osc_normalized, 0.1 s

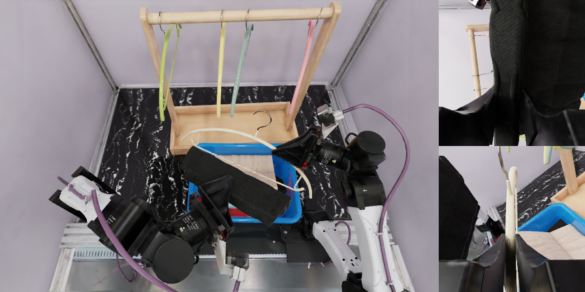R 145 -132 399, 38 92 1, 81 -33 -48, 11. L 12 8 480, 56 -80 -21, -18 13 -97, 29. Camera -165 22 957, 50 0 -87, -1 -100 -1

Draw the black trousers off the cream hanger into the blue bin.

[-0.036, -0.027, 0.025, -0.078, -0.037, -0.056, 1.00, 0.004, 0.000, -0.001, 0.000, 0.000, 0.000, 1.00]
